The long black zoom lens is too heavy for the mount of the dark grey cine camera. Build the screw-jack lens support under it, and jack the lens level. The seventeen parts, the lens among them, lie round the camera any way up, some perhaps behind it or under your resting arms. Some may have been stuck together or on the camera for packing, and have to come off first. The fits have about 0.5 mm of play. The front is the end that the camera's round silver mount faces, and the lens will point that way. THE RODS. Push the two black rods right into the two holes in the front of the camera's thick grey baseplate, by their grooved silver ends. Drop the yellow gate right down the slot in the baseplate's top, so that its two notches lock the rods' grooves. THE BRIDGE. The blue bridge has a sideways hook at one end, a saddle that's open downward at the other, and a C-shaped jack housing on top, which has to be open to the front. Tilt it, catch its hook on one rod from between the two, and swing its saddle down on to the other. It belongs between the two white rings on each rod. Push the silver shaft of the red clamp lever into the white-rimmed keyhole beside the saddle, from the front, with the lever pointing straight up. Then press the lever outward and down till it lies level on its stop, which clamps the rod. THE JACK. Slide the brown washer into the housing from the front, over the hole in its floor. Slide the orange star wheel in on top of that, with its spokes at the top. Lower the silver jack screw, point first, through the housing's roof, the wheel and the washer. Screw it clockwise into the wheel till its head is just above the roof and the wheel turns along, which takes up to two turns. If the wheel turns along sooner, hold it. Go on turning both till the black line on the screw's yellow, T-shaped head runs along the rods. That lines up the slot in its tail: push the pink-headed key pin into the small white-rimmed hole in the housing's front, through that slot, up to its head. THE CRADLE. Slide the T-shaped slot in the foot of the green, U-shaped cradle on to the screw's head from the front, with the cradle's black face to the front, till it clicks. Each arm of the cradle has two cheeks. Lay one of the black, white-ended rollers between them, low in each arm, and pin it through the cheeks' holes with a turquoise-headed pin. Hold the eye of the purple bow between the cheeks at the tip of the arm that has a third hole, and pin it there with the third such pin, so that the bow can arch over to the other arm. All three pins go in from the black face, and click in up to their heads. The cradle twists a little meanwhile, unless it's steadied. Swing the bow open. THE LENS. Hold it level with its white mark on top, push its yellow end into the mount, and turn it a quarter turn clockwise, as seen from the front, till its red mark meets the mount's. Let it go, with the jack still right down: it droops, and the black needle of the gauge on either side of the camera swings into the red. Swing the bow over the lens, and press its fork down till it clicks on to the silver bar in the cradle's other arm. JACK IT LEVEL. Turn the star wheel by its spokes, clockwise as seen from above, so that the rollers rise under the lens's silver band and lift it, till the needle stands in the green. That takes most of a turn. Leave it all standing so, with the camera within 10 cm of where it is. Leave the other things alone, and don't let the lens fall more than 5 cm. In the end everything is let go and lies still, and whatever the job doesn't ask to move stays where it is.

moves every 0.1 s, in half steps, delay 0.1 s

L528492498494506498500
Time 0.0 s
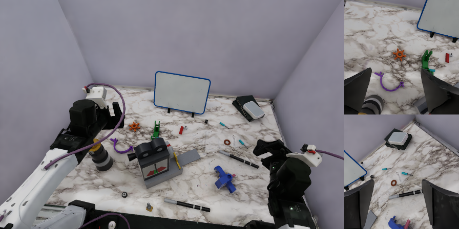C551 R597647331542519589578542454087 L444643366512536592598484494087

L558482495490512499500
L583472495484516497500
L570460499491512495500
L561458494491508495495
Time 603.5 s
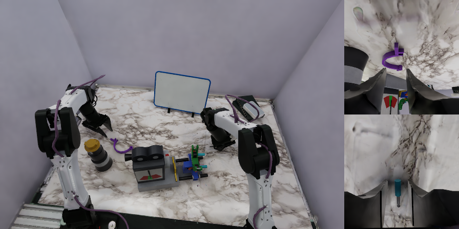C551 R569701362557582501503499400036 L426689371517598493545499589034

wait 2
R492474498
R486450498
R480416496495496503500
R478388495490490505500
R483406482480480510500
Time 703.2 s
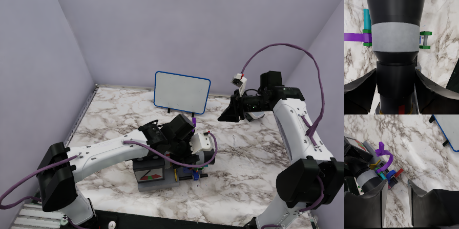C551 R552638361420551532552531580035 L520664328562578509516499401062

L499496491444502491490
L499496491452502493490
L499496491458502495490
L498494493464502495490
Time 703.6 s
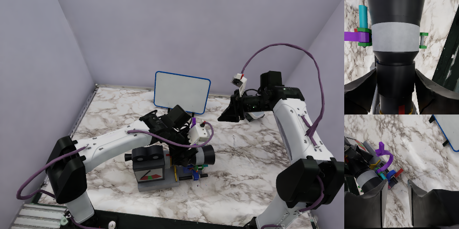C551 R552638361420551532552531580035 L520664328564576494517478404062

L498494493466502494490
L497496495468502494490
L497496495468502494490
L497496495474502496490
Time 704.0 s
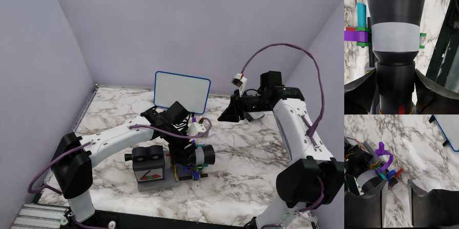C551 R552638361420551532552531580035 L520664328566574486517467407062

L497496495480502496490
L497496495486504498490
L497496495488504498490
L497494495488504498490
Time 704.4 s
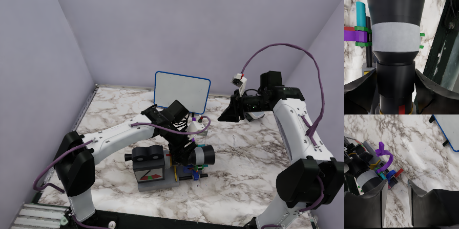C551 R552638361420551532552531580035 L520664328566573483517464408062

L497494495489504496490
L500500500500500500490
hold
hold
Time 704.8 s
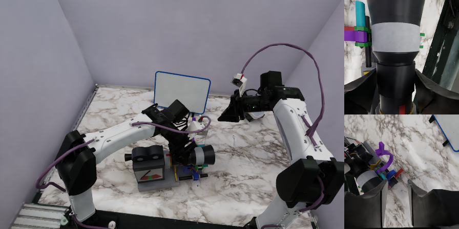C551 R552638361420551532552531580035 L520664328565574482517463409062

hold
L500500500500500500521
L500500500500500500521
L500500500502500501519
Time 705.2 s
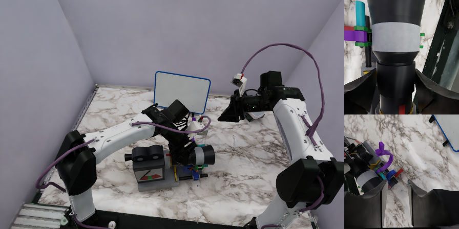C551 R552638361420551532552531580035 L519664328565574482518462409080

L503500497
L506500495
L506498495
L506498495
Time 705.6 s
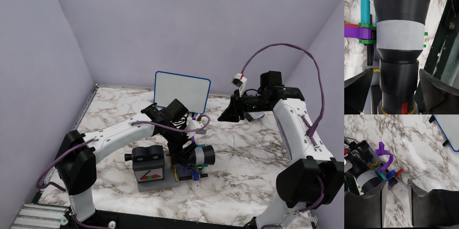C551 R552638361420551532552531580035 L519665329565574483520462409081

L500476500
L495456503
L485428508
L481404515
L477414512
R492498500494506492500 L462420515503496499500
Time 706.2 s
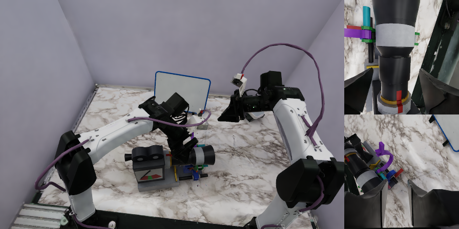C551 R552638361420551532552531580035 L518653331566574485518465408081

R482498497486510485500 L449430515500492500500
R480496496483514480500 L447434515501492498500
R474492496482518476500 L437424520508486494500
R478500495481522473500 L429420520513484492500
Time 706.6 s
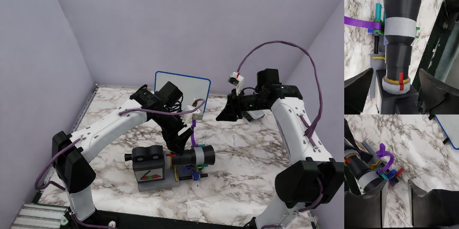C551 R549636361424557533556530577035 L512648335565575488525464410081

R482506497477526472500 L421416519516480490500
R484506497479530473500 L412422521519476491500
R485506500481532473500 L408438519519474493500
R486508498484534472500 L404454518518472497500
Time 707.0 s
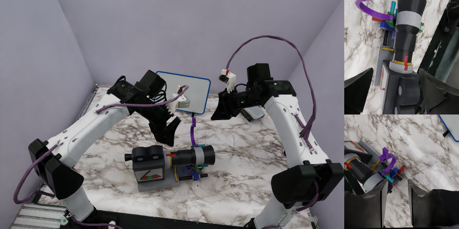C551 R544635360435567535566528570035 L500637338569572502534470411081

R494506500488528477500 L429470511513480500500
R492502504492530479500 L429476511515478498500
R492502504492532479500 L426480510515476498500
R486498504495534477500 L412482514517470499500
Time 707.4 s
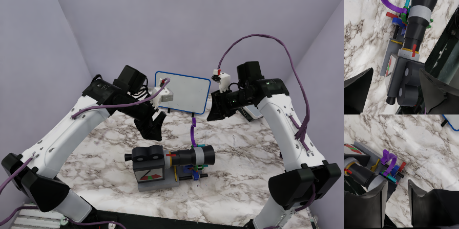C551 R541636359445575538576525561035 L489634340568572513544474414081

R480496504497536476500 L406470525524466497500
R482496505499540477500 L409470530526468496500
R486500506501542477500 L415476532525468495500
R489500509505544478500 L413484536524468497500
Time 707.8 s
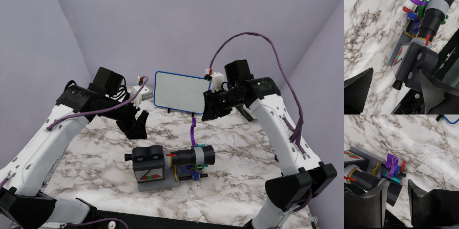C551 R536635357458580543584518551035 L474631342564570531559480421081

R489496509508544482500 L415488538525470500500
R490492512512544483500 L415488538525470500500
R487492515517546486500 L411490535527470502500
R486494517521546488500 L413492531529472503500
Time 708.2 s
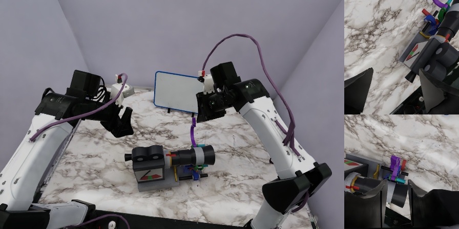C551 R532636356471583548592510538035 L461632346558567546572485432081

R488494517524544491500 L416494528526474504500
R497492518521536494500 L440492523524482503500
R501488517524532497500 L449490522522484505500
R505480518526530498500 L457492518520488504500
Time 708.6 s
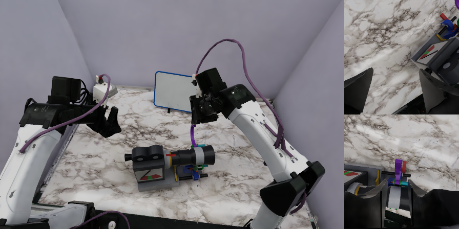C551 R528639356482582554597504525036 L450633348550565557580491440081

R502484513525526500500 L455492517520486504500
R498482514523524499500 L460490515518488503500
R500482515523522501500 L469490513517490505500
R503480516521520500500 L472490514515492505500
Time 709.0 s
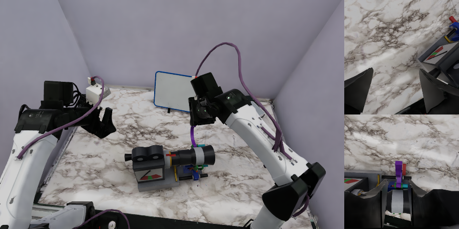C551 R527641356487580559598502518036 L444634349546563563584494446081

R504480514521518500500 L473492513513492504500
R505478512519516500500 L471490512513492504500
R503478509519516500500 L471490512513492504500
R503478509519514500500 L476490511513494504500
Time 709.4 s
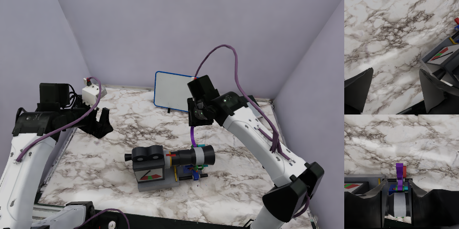C551 R526642357490579561599501514036 L441634349543562566586495449081

R506478508517514499500 L484490510513496504500
R508476509516512501500 L489488509511498504500
R510474509516510501500 L493488510511500504500
R510474509515510500500 L493486510510500503500
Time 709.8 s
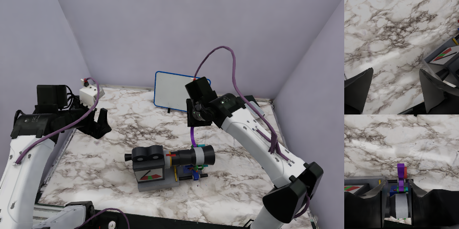C551 R526642357492578562599501512036 L440634349541562567587496450081

R510474509515508500500 L493488510510500503500
R508474509513508500500 L493488508510500503500
R505482506510504501500 L496490505508500502500
R503492503 L497494503
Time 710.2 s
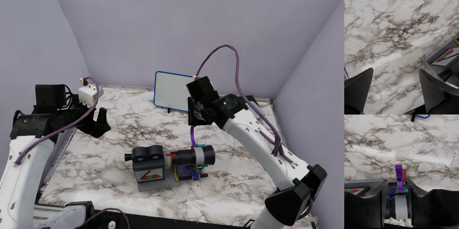C551 R527639358494574567600500509036 L439633350541559570587499450081

hold
R500506500 L500504500
R498508499 L500506500
R498508499 L501504498
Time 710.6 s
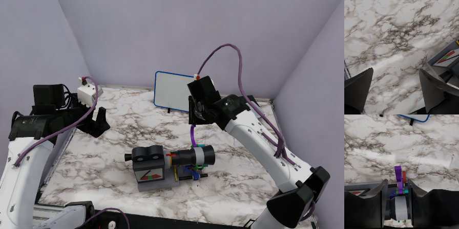C551 R527638358494573568600500509036 L439632350540558570587501450081

R498506499
R498504499
R498504499
R498504499
R498504499
R498504499
R498504499
R498504499
R498504499
R498504499
R498504499
R498504499
R498504499
R498512512500498500500
R498520520502496501500
R497522522
R498524527502494501500
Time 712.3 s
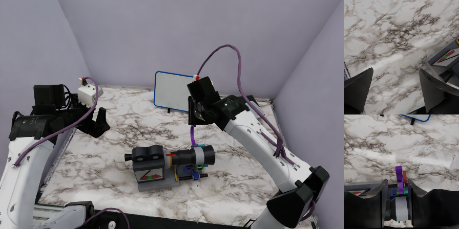C551 R526640358493573568600501510036 L439633350540559570587500450081

R497518529504496501500
R501516530504496501500
R502514526
R501514523
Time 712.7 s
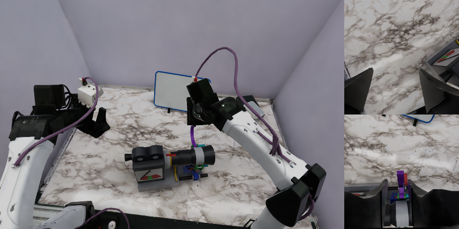C551 R526642360491573568599502511036 L439633350540559570587500450081

R501514523
R500518525
R503518524
R504514520503500499495
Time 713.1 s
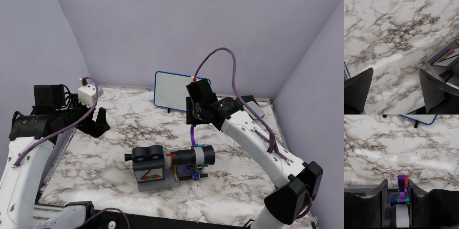C551 R525644362490572568599502512036 L439633350540559570587500450081

R506510514503500499495
R507504513503500499490
R507502513503500499490
R507502513503500499490
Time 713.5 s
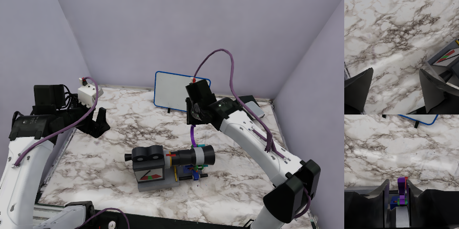C551 R525645363490572568599502512025 L439633350540559570587500450081

R505502510503500499490
R502502507503500499490
R501504503500500500491
R500502500500500500493
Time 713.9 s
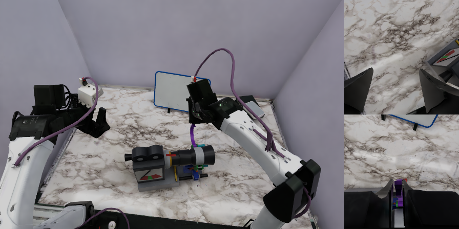C551 R526645364490571569599501512013 L439633350540559570587500450081

R500502500500500500494
R500502500500500500495
R500502500500500500495
R500502500498500499505
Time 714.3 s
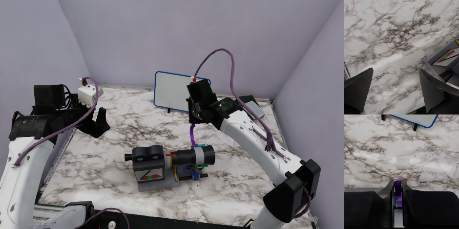C551 R526645364490571569599501512012 L439633350540559570587500450081

hold
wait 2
R501484471
R501464442499500497500
R505456416
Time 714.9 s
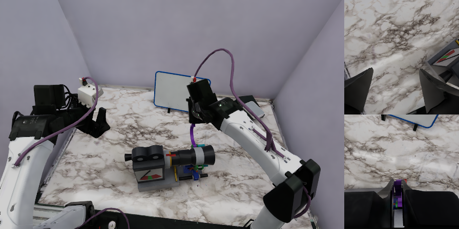C551 R526645364491571569599501512012 L439633350540559570587500450081

R515450392
R518454397
R522470390494502498500
R522490390492502500500
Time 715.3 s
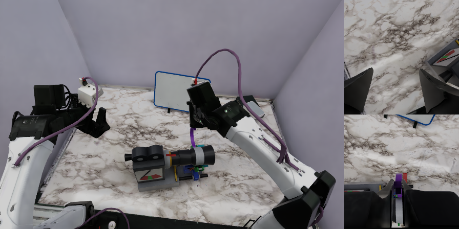C551 R526638354490570571599500514013 L439633350540559570587500450081

R520498403492504498500
R522510396490502499500
R521524391488502498500
R519528405489502496500
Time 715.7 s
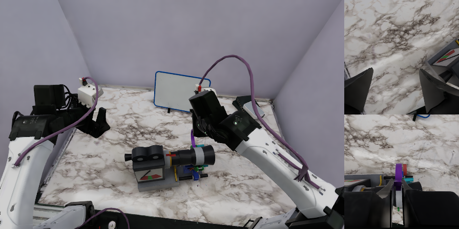C551 R527637343490568572599500513013 L439633350540559570587500450081

R518540401489502496500
R518552403489502496500
R518552416489504496500
R517566417487502496500
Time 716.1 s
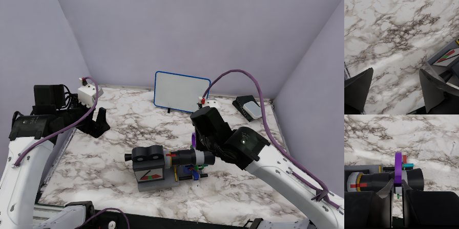C551 R529640331490568573599500514013 L439633350540559570587500450081

R514570429487504496500
R514572435489504496500
R510568447490504497500
R510558461492504498500
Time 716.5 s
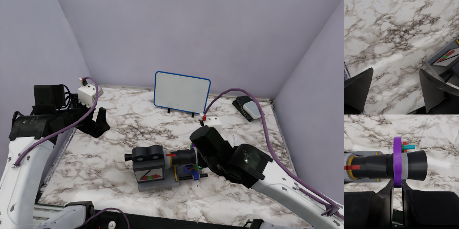C551 R530648322490571570599499514013 L439633350540559570587500450081

R506546473
R506534481
R504518487503506503500
R505510491505506504500
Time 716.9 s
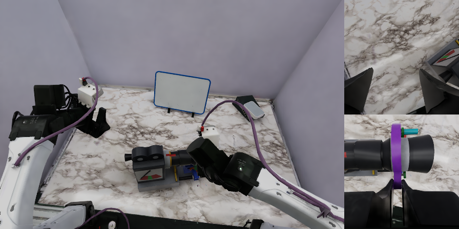C551 R531656318492574566599498514013 L439633350540559570587500450081

R504506493507506504500
R504508493507504504500
R504508493507504504500
R506506494507504504500
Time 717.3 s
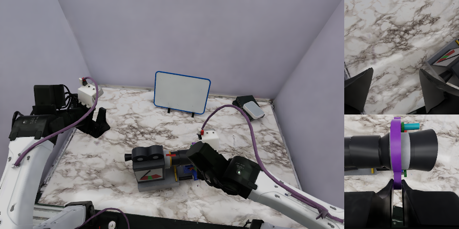C551 R531659317492574567599499514013 L439633350540559570587500450081

R505500497506504502500
R505494497506504502500
R504492499506504502500
R504492499506504502500
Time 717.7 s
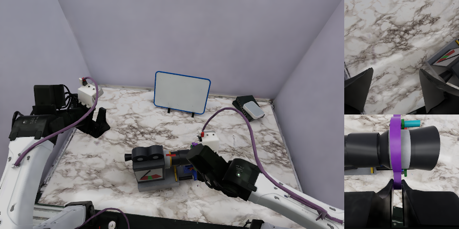C551 R531660317492574567599499513013 L439633350540559570587500450081

R504492499506504502500
R504492499506502502500
R504492499506502502500
R504492499
R504492499
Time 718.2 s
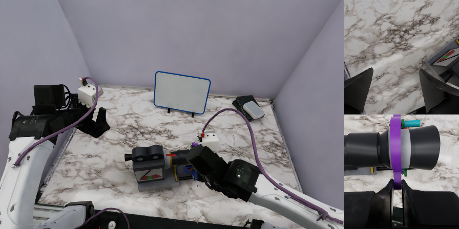C551 R531660316491573568599500513013 L439633350540559570587500450081

R504494501
R503494503
R503496503
R503496503
R503496503
R501496503
R501496503
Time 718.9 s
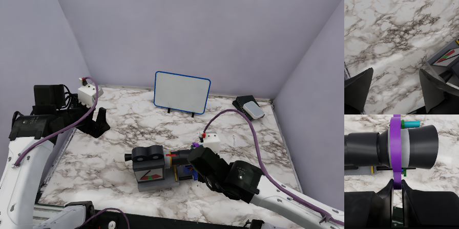C551 R531659316491573568599500513013 L439633350540559570587500450081

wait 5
R501500503
R502502501
R504502501
R504504501
R504504501
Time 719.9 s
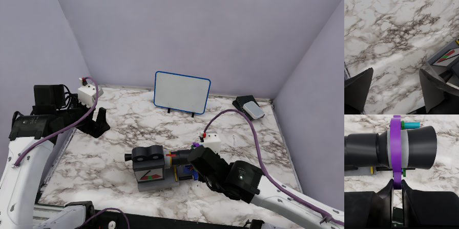C551 R532659316491572569599500512013 L439633350540559570587500450081

R503506499
R500506500
R500506500
R500506500
R500506500
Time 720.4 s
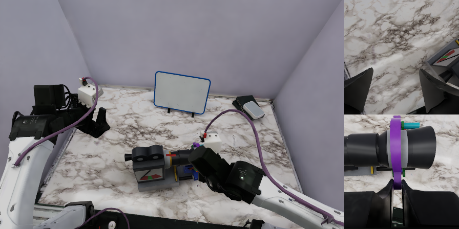C551 R532659316491572569599500512013 L439633350540559570587500450081

R500506500
R500504500
hold
hold
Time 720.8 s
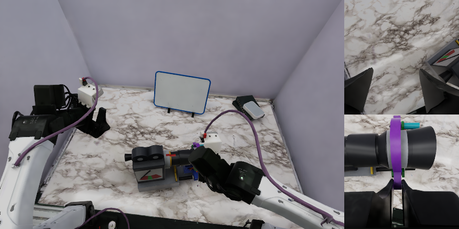C551 R532659316491572569599500513013 L439633350540559570587500450081

hold
hold
hold
hold
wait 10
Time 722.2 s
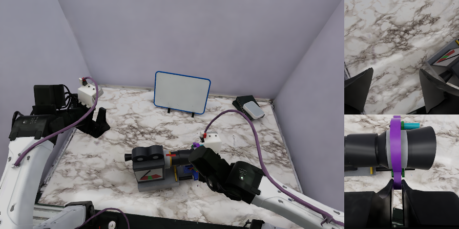C551 R532659316491572569599500513013 L439633350540559570587500450081

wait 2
R501510496500500500490
R500518494
R500518494
R502520492
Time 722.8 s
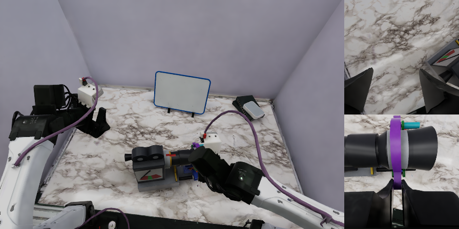C551 R532660317490571570599501513013 L439633350540559570587500450081

R504524493
R505528491
R505530491497502495490
R505528491497502495490
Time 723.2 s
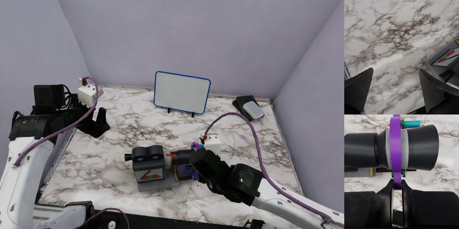C551 R532662316490571570599501513013 L439633350540559570587500450081

R505526491
R505524491
R505522491497502495490
R506520494495502494490
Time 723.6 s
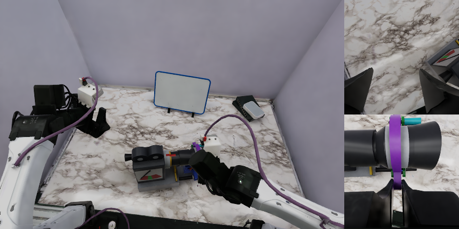C551 R532663316490571570599501513013 L439633350540559570587500450081

R506516494497502495490
R506516494497502495490
R506516494497502495490
R506514494
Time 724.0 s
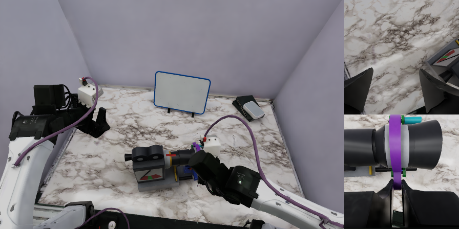C551 R532664316490571570599501513013 L439633350540559570587500450081

R506512495
R506512495
R506510495495500494490
R506510495495500494490
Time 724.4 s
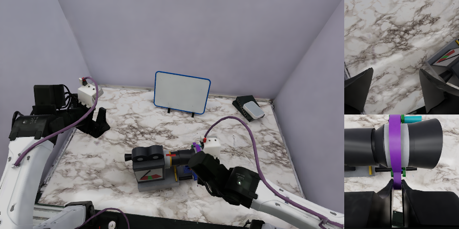C551 R532664316491571570599501512013 L439633350540559570587500450081

R505508497
R505508497
R505506497
R505506497
R506506495
R508504494
R508504494
R511504493
R511508493
R511510491
R511512491
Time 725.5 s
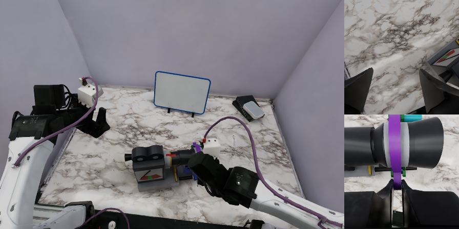C551 R532665315491571570599501512013 L439633350540559570587500450081

R513514492
R513512493
R513510493
R510510495
